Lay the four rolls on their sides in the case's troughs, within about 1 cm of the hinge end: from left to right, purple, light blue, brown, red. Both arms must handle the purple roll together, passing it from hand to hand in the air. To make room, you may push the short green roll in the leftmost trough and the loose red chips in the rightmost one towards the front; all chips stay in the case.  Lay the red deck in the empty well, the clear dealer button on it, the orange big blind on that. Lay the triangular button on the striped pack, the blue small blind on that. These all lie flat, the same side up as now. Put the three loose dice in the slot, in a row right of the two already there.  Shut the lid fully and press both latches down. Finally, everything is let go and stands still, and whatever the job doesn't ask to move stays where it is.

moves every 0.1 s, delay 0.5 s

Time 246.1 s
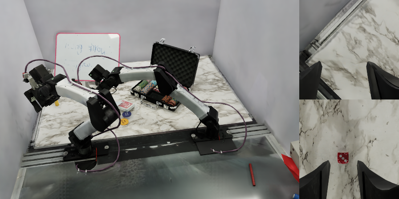C539 R425720501432572486478498598037 L376692475438566542557501582061

R500521498497501498500
R501520498497501498500
R502521497497501497500
R502519497497501497500
R501517498497500497500
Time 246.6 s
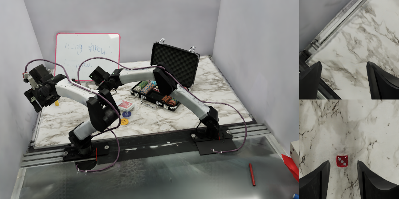C539 R424722502431571487479498598037 L376692475438566542557501582061

R501516498497500497500
R501516498498500497500
R501514499
R500507500
hold
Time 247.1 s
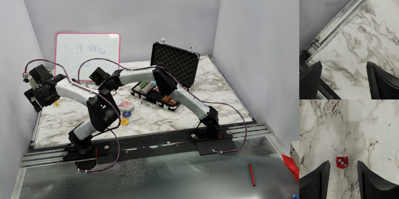C539 R424723501431571486479498598037 L376692475438566542557501582061

R499496501
R499495501
R499496501
R499496501
R500497501
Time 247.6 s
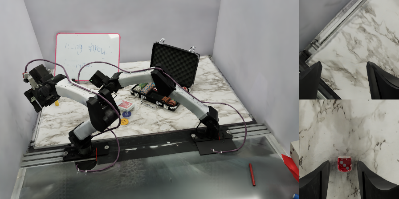C539 R425728501433573485479501598037 L376692475438566542557501582061

hold
hold
hold
R501499500500500500494
R501499500500500500494
R501499500500500500488
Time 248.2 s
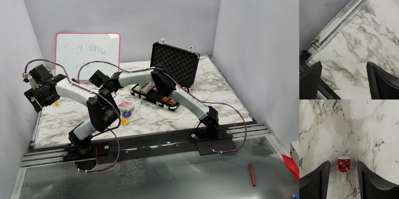C539 R424727501432572485479501598037 L376692475438566542557501582061

R501499500500500500488
R501499500500500500488
R501500500500500500488
R501500500500500500489
R501499500500500500490
R501500500500500500491
R501500500500500500494
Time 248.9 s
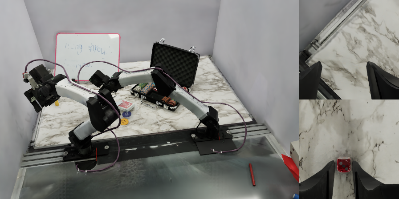C539 R424727501432572485479501598022 L376692475438566542557501582061

R501500500500500500504
hold
hold
hold
hold
